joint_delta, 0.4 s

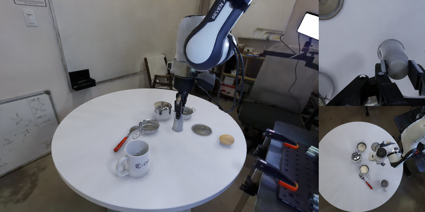R joints 11 20 -6 -136 6 157 -18, 505 42 140, 1 2 -100, -31 95 1, 33. Camera 243 527 463, 53 -71 -47, -79 -62 5

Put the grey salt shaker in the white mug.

R622478507574459397676468
